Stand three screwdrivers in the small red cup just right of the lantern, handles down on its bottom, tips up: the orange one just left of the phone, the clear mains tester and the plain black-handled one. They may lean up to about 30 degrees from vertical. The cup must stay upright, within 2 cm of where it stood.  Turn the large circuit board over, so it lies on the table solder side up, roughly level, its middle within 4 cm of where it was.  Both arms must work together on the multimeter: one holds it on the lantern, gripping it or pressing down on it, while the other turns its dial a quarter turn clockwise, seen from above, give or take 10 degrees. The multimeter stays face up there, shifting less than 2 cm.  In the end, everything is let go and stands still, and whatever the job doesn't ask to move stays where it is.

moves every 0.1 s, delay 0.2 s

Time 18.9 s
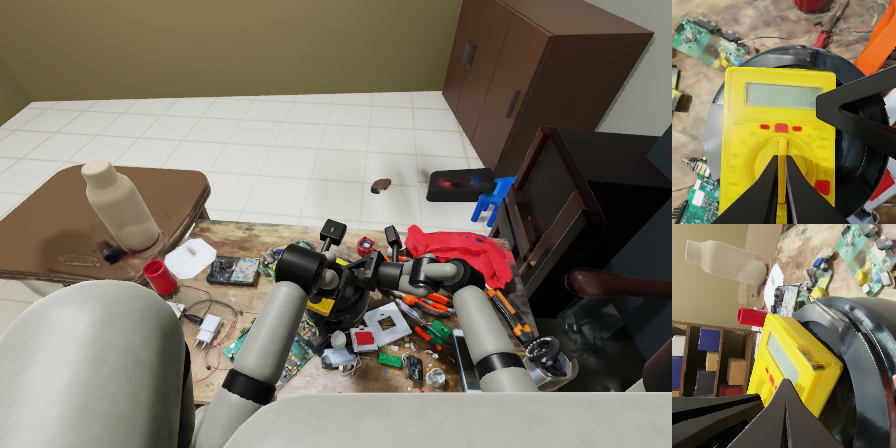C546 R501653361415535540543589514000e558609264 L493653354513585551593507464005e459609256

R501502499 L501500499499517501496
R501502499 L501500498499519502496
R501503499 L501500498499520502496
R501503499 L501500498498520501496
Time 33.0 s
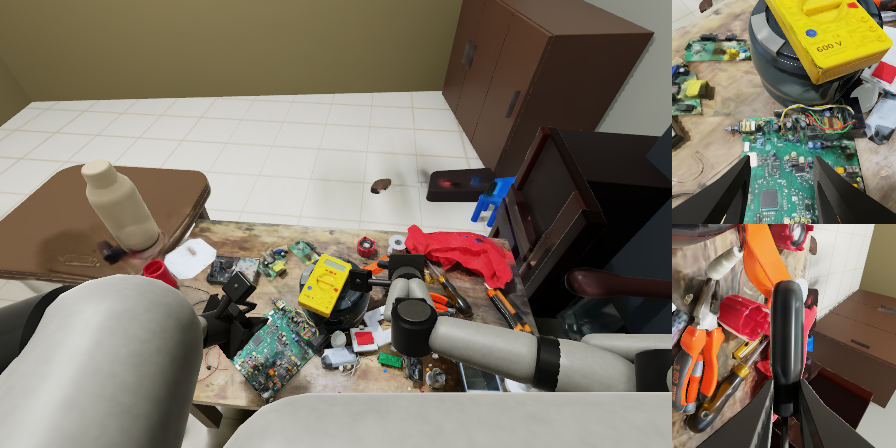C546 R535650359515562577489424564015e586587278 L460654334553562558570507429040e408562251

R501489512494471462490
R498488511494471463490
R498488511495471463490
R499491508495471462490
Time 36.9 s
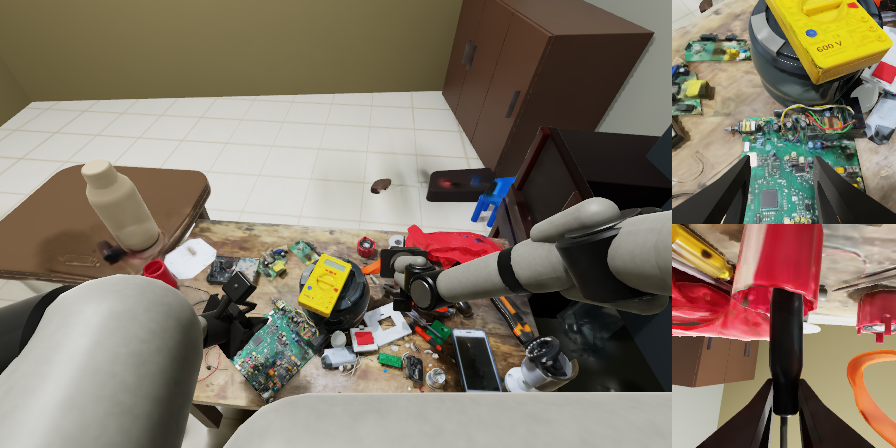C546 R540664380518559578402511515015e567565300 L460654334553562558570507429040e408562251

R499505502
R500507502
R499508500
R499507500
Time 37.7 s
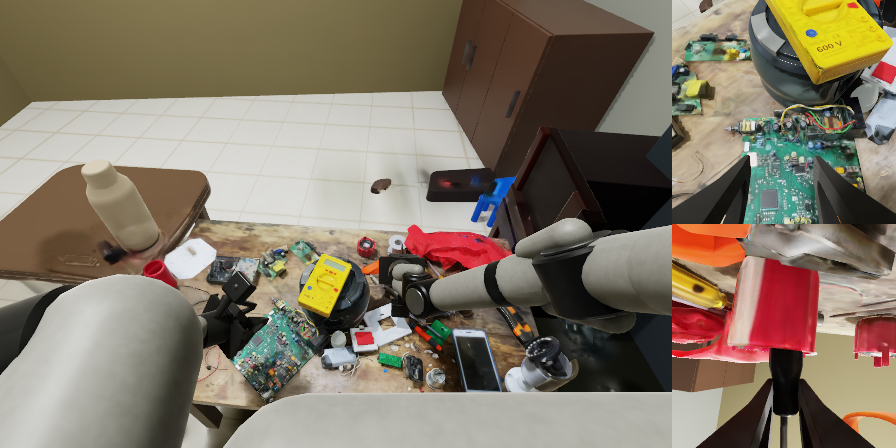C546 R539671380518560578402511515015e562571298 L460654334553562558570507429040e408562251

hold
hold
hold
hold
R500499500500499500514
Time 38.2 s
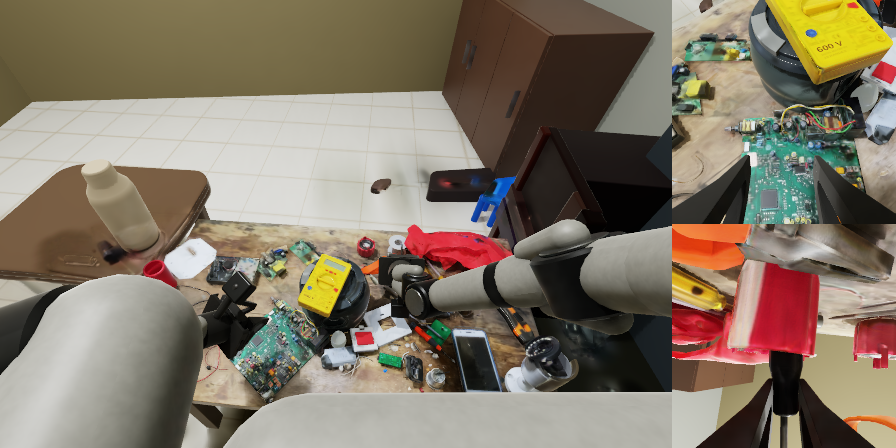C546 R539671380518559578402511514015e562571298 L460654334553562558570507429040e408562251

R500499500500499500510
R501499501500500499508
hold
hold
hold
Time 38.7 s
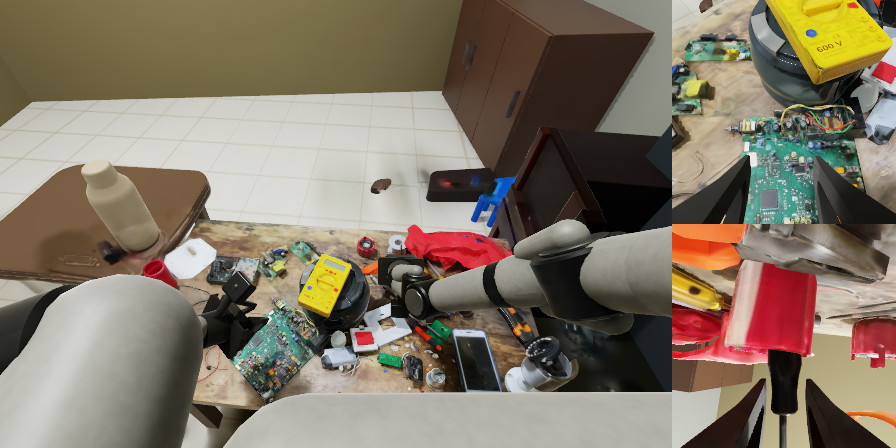C546 R539671380517560578402511514024e563571298 L460654334553562558570507429040e408562251

R498490487
R495479475
R502480472496499506500
R515484478493499510500
R526493482491499512500
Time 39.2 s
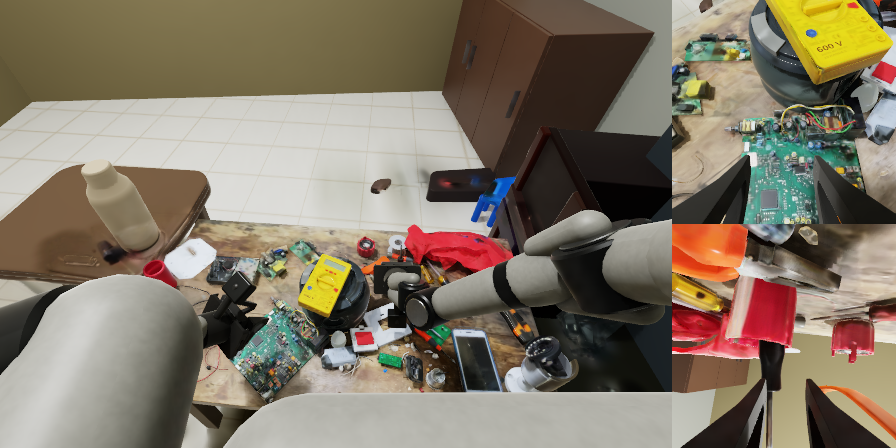C546 R534668371514562577401509510024e568567299 L460654334553562558570507429040e408562251

R525501482489498514500
R521505482488497515500
R519503483489497515500
R519502484489498514500
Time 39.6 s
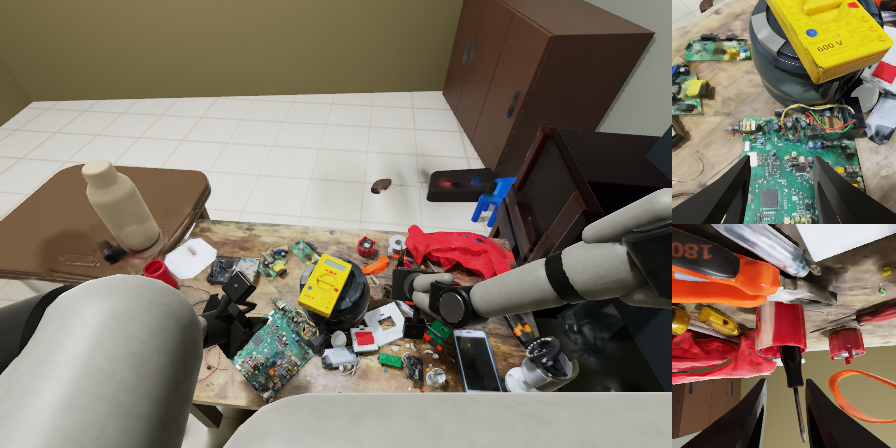C546 R541667362498574567400492506024e581559297 L460654334553562558570507429040e408562251

R518503483488497514500
R517503482488497515500
R518503483488497515500
R521505483488498514495
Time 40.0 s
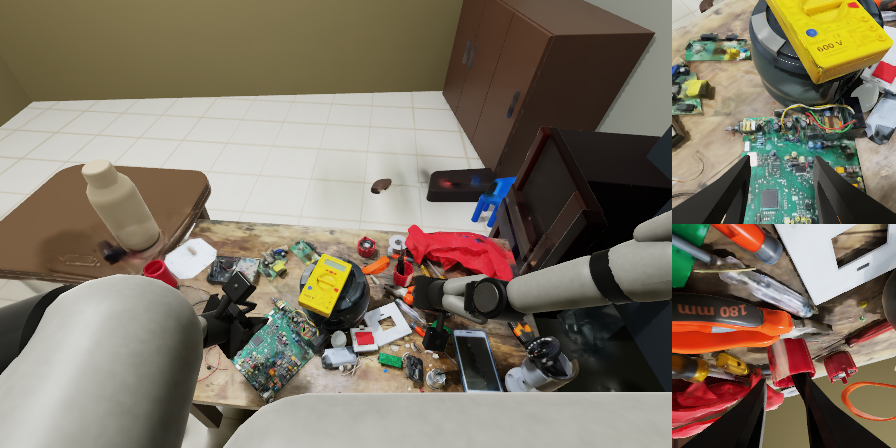C546 R546669354478582553404472502024e589556293 L460654334553562558570507429040e408562251

R519506481488498515500
R514507481489498513500
R513506484491498511500
R506502493488511511500
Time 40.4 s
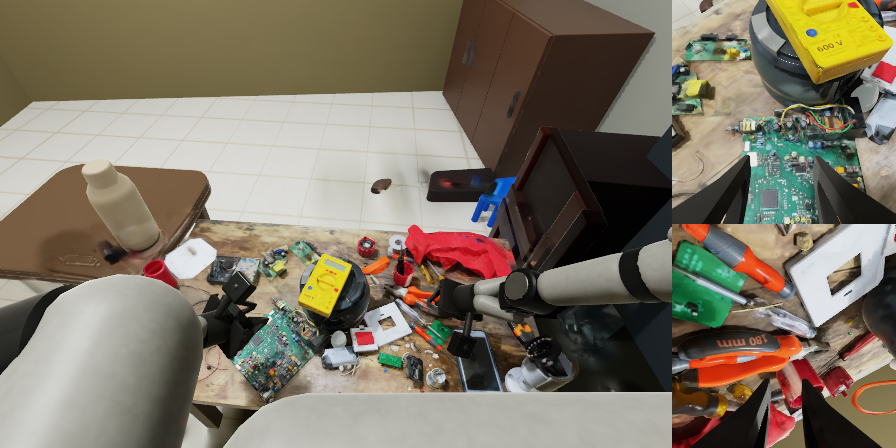C546 R553670347458583537411454503019e592556291 L460654334553562558570507429040e408562251

R502501499485524511500e513510489
R499500500480534514500e518510485
R501503495476538516500
R506507492474540515500
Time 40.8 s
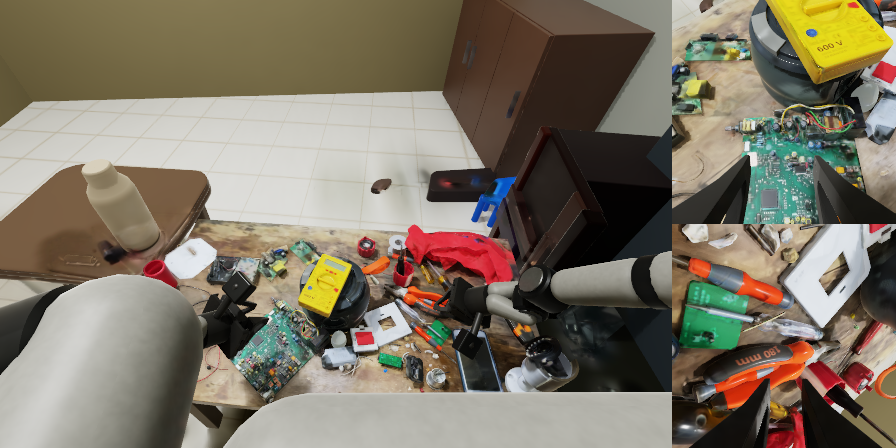C546 R554670346451581533424442530019e595559289 L460654334553562558570507429040e408562251

R504504496475540515500
R501501499476540516500
R502501499476540515500
R504503497475540515500
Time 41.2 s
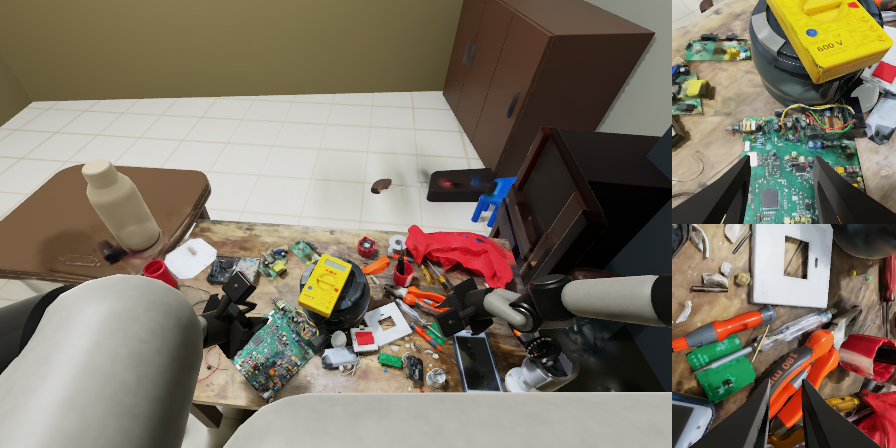C546 R554671344450581532470450581019e600562284 L460654334553562558570507429040e408562251

R504502498475540515500
R503502499475540515500
R502502498475539516500
R501502497478534514500e506509490
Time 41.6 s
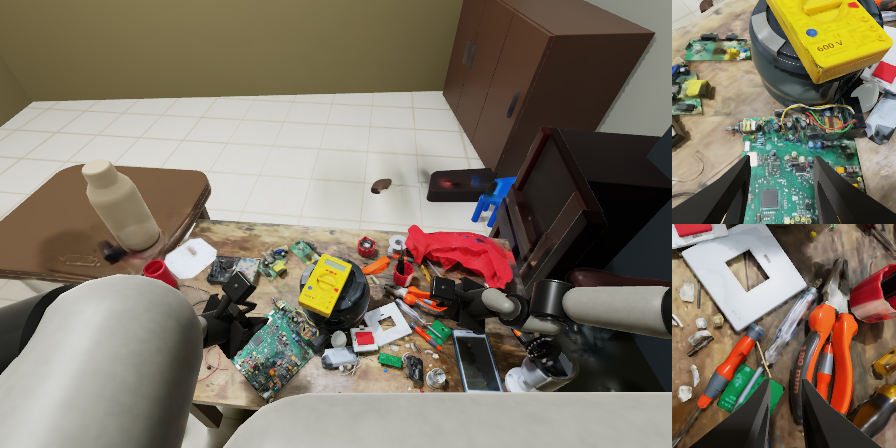C546 R555671345451581533531481593019e603563280 L460654334553562558570507429040e408562251

R502503496480529512500e505509491
R498509497488517507500
R496514498496505501500
R494515501
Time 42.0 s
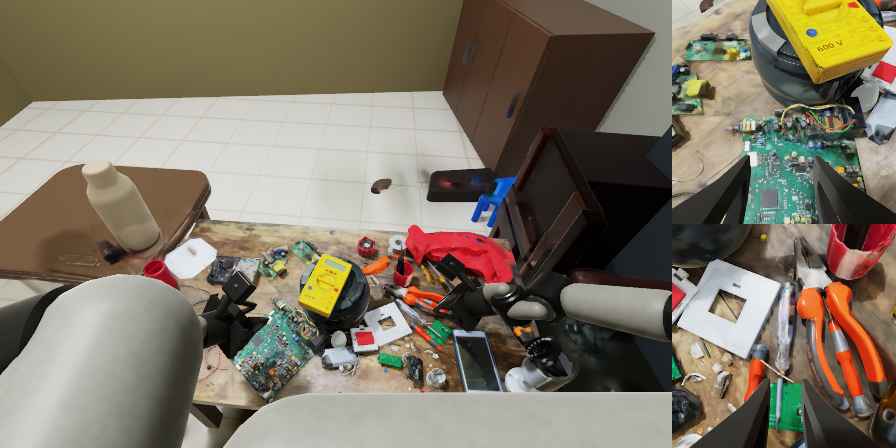C546 R554671345450580532569514571019e604566277 L460654334553562558570507429040e408562251

R495508502
R498505503
R499506503
R498508502
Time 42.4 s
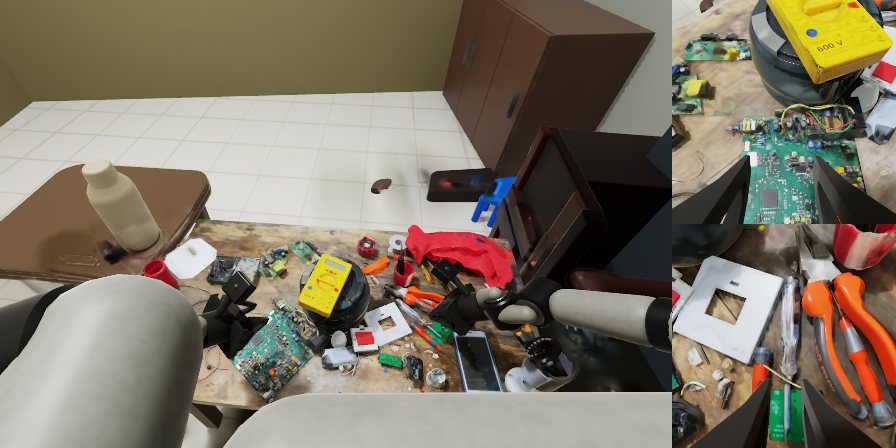C546 R552675345450581532570516570019e602570278 L460654334553562558570507429040e408562251

R496508501
R496508502
R497507502
R497504501
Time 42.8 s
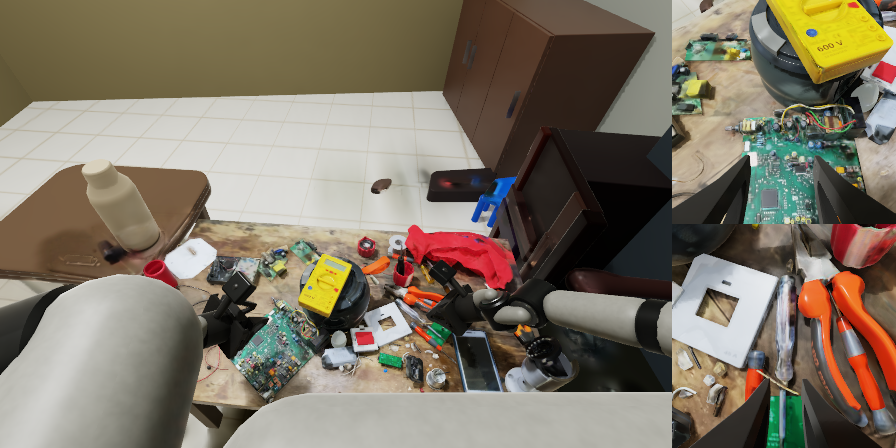C546 R552678346451581532570515569019e601572279 L460654334553562558570507429040e408562251

R498501500
hold
hold
hold
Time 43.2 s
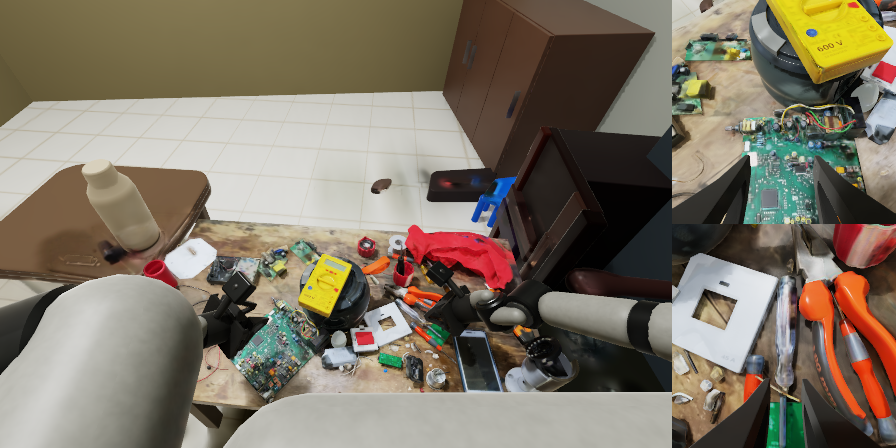C546 R551679346451581532570515569019e600573279 L460654334553562558570507429040e408562251

R498507501499502501500
R496512502499503501500
R493514500499503500500
R492511500
R494508502
R498506504
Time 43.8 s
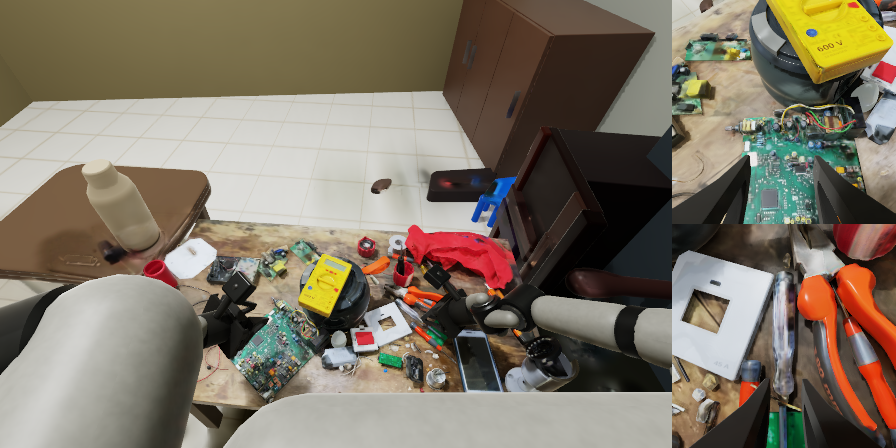C546 R550683346451581532572517567019e597576279 L460654334553562558570507429040e408562251

R497506503
R497504502
R497505501
R497506502
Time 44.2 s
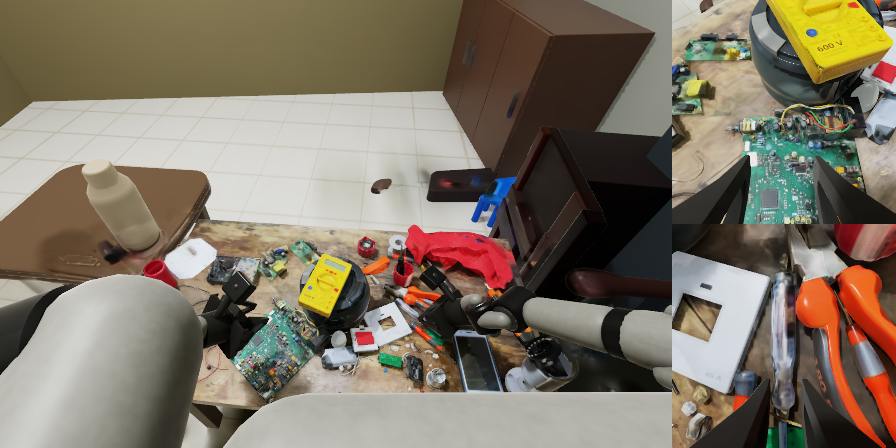C546 R549685348452581533573516567019e595578280 L460654334553562558570507429040e408562251

R497503502501500501481
R496501500501500501481
R498500499500500501487
R499500500500500500487
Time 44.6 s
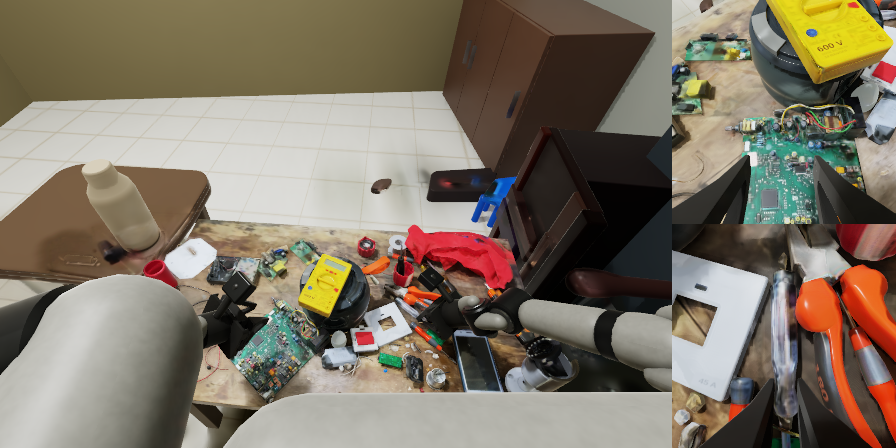C546 R548687348452581533573516567014e593580281 L460654334553562558570507429040e408562251

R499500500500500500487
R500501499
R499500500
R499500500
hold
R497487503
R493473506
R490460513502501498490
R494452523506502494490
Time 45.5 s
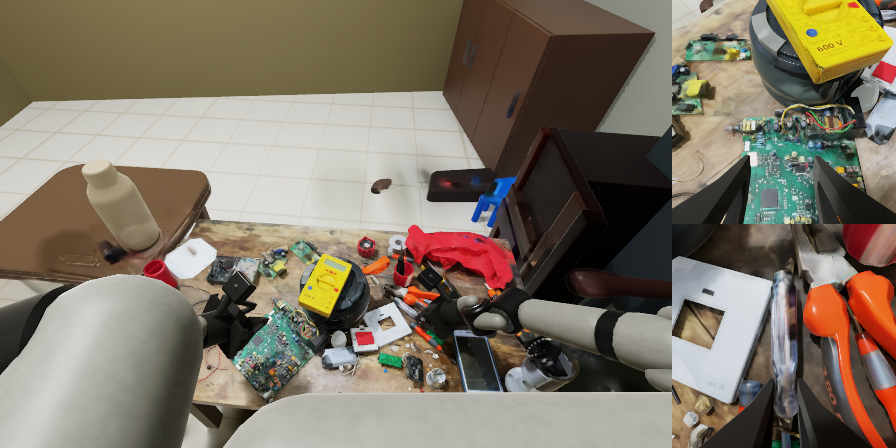C546 R546685348451581533572517567014e594579280 L460654334553562558570507429040e408562251

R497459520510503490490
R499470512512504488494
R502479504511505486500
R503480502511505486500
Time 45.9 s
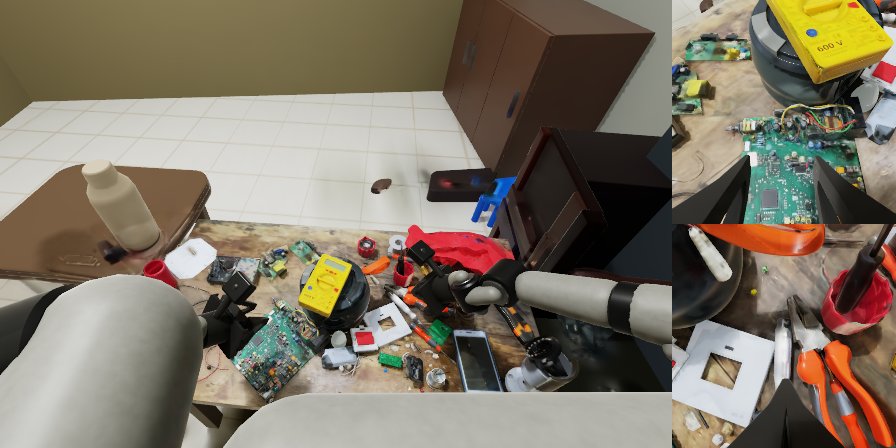C546 R542669355457581541575506566000e598572282 L460654334553562558570507429040e408562251

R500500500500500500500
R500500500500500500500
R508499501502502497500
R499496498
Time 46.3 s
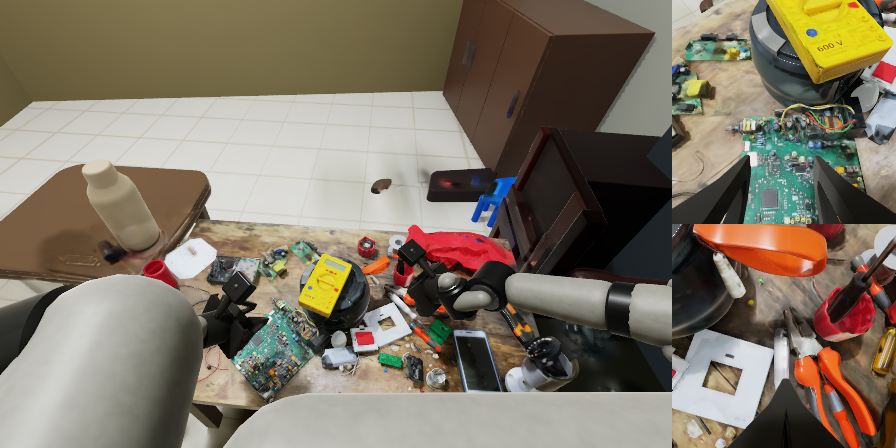C546 R541665355469580551577491563000e598571282 L460654334553562558570507429040e408562251

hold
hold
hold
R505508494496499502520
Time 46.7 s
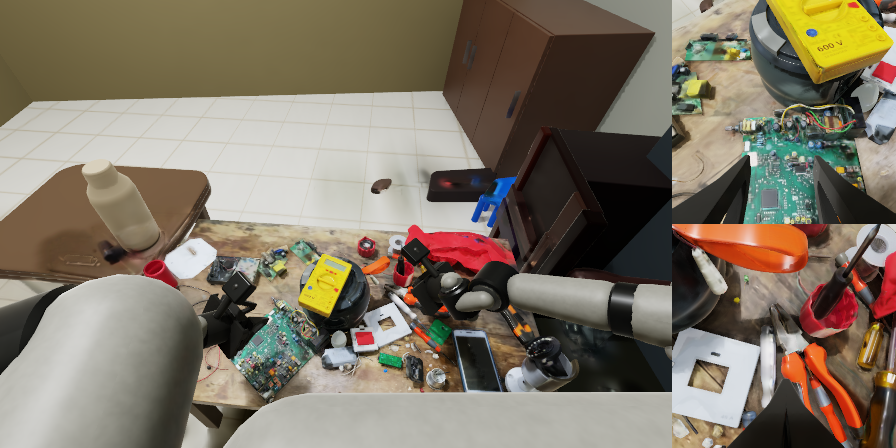C546 R542664355471580553578488561000e598571282 L460654334553562558570507429040e408562251

R508516488493499505520
R512521487493499506516
R513522487493500505500
R510517491494500504500
R506511494496500504500
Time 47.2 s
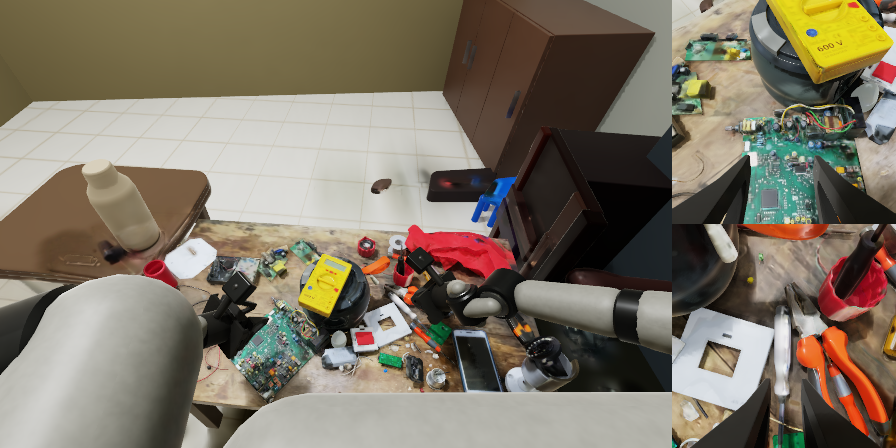C546 R544670351464582545577498564019e599571281 L460654334553562558570507429040e408562251

R504506498498500503500
R501506501
R500507503
R497507504
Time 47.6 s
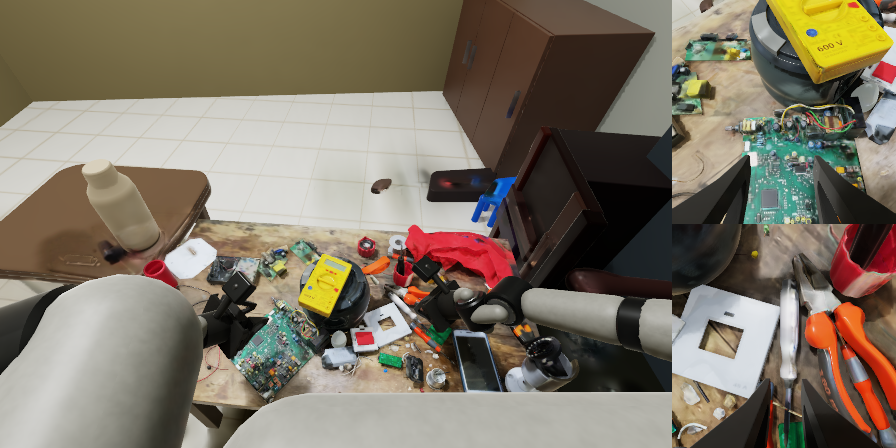C546 R546675348461583541576504565019e599573280 L460654334553562558570507429040e408562251

R495506503
R497506503
R498506504e496509498
R498504503
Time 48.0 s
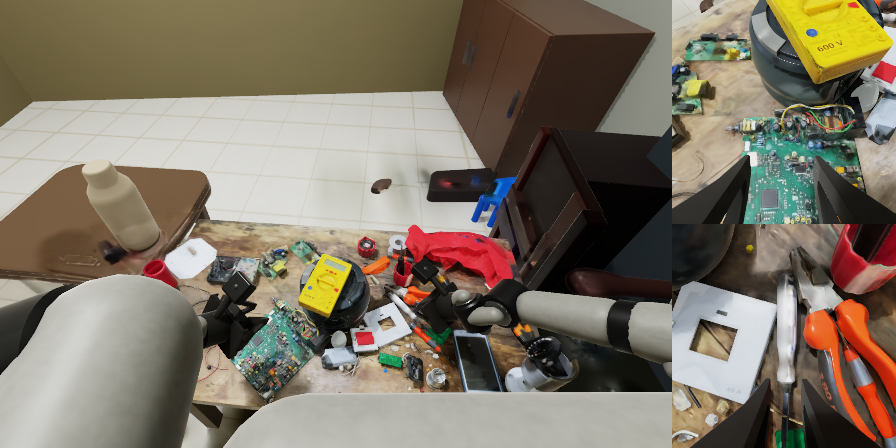C546 R545677349461583540576505564019e597575280 L460654334553562558570507429040e408562251

R498503499
R500502498
hold
hold
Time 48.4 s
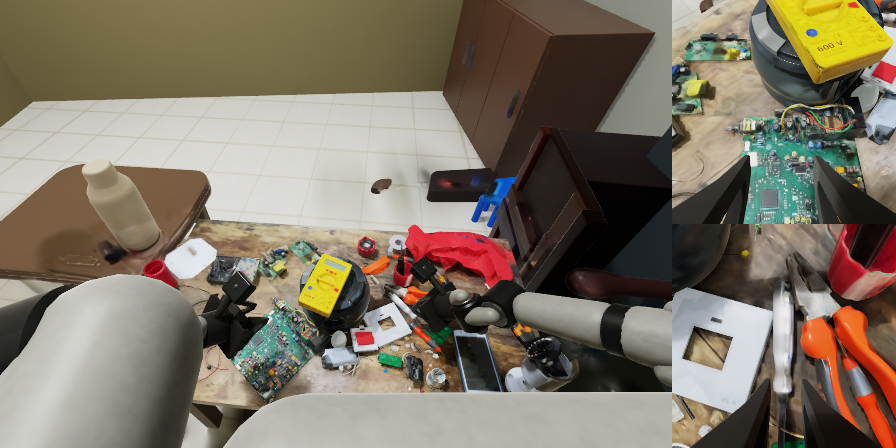C546 R545679350460582542577504564019e596577280 L460654334553562558570507429040e408562251

hold
R499507500
R497512501
R495512501
R494508503
R495505505
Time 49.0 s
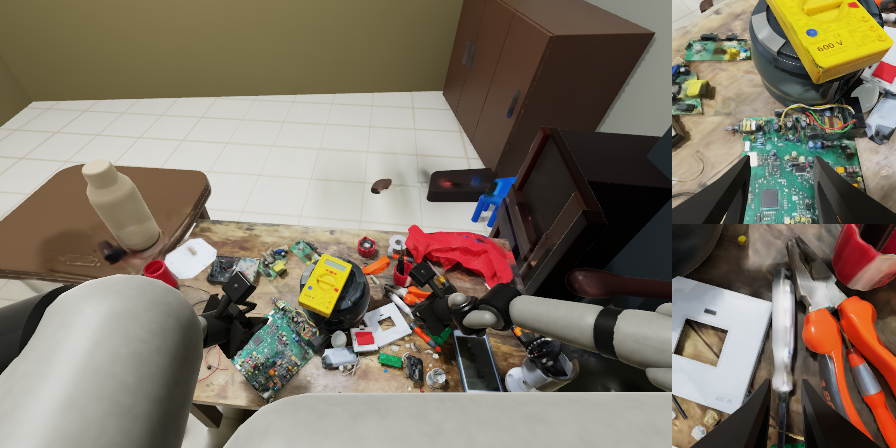C546 R545682350461583540576504564019e595578280 L460654334553562558570507429040e408562251

R496504506
R495504505
R495504505
R495505504
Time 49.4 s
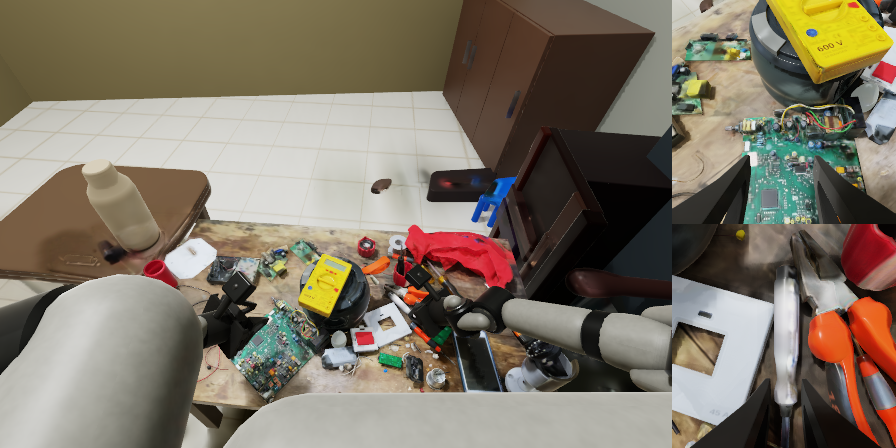C546 R544685350461583540576505564019e592581281 L460654334553562558570507429040e408562251

R497503503500500501481
R498500502500500501481
R499498503500501501487
R500498503501501501487
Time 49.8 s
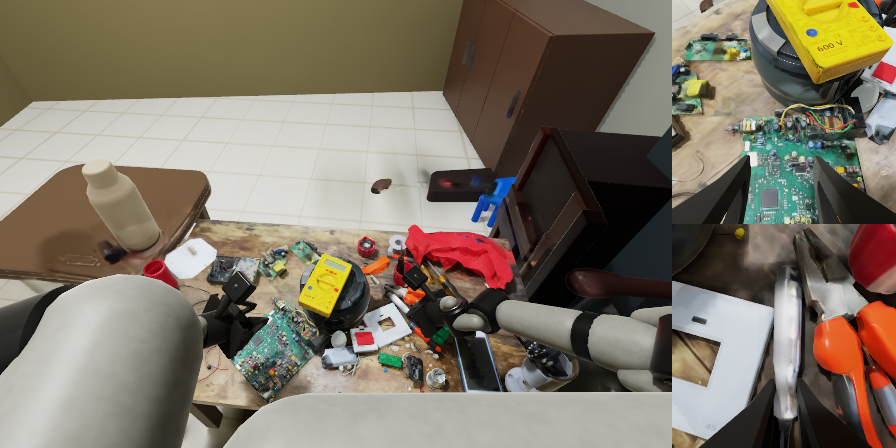C546 R542687351461583540576505565014e590583281 L460654334553562558570507429040e408562251

R500498503501500501487
R500498502
hold
R500498502
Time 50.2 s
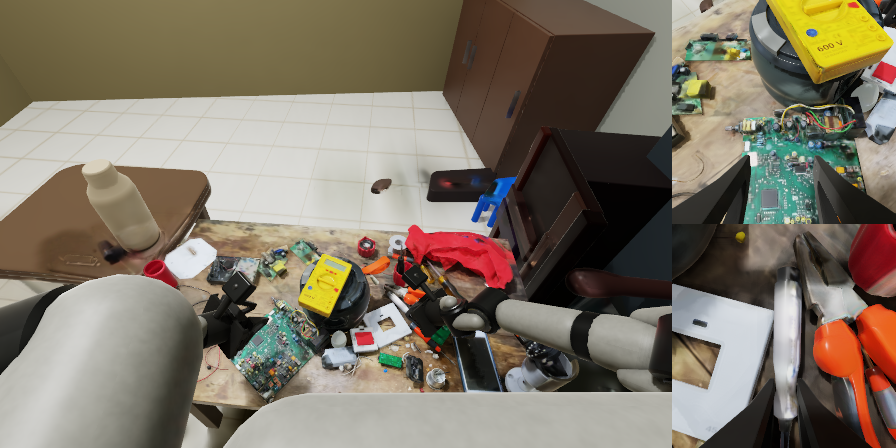C546 R542687351460583540576506565014e590583281 L460654334553562558570507429040e408562251

R500498502
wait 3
R499497500504500503490
R499493500508500506490
R495494504508501506490
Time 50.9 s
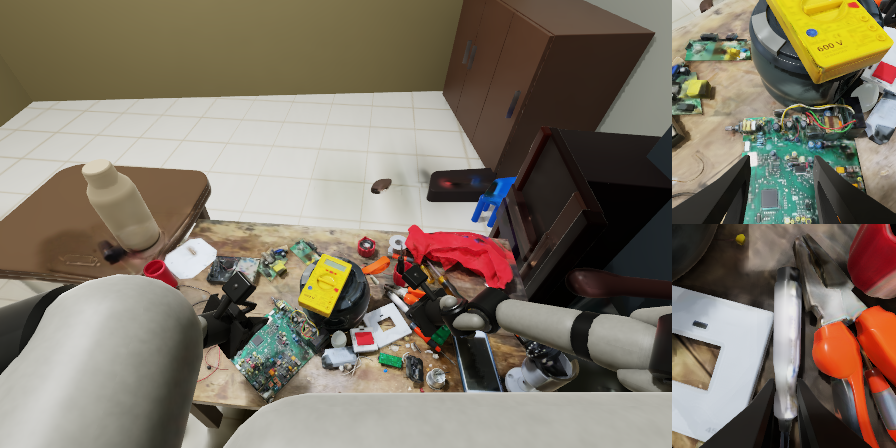C546 R542687352459581541576505565014e590583281 L460654334553562558570507429040e408562251

R490497509506500505490
R482492517506500506490
R478487520506499506490
R486477510503499503490
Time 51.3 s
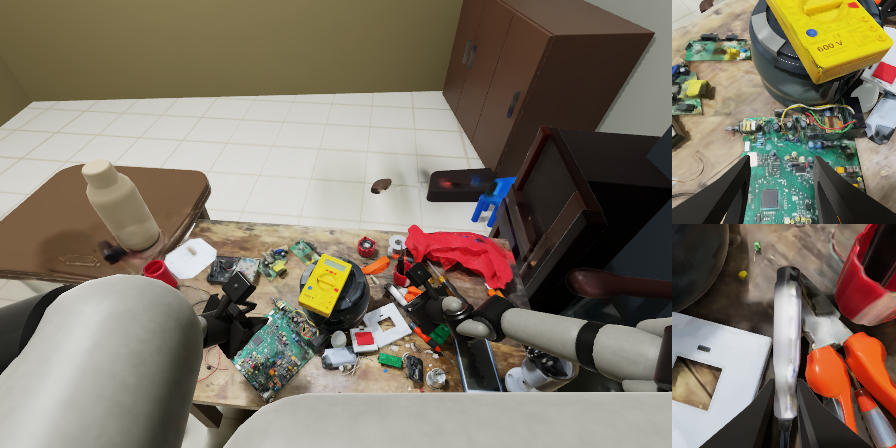C546 R540684356453573550576505564014e591584279 L460654334553562558570507429040e408562251

R495468500
R506465499503502492490
R513466504507504485490
R509471502508503483490
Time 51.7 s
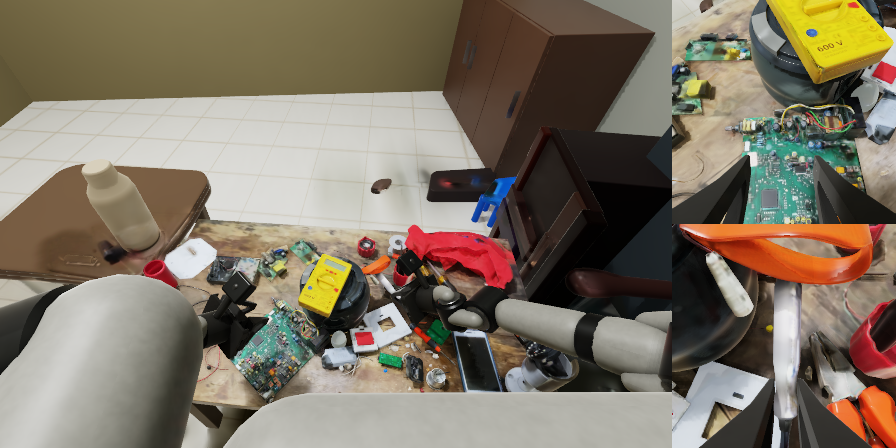C546 R533674358450569553576505565014e592582280 L460654334553562558570507429040e408562251

R506476500508503483490e507493498
R506477502508503483490e504499497
R507476503508504483490
R507480499508504483490
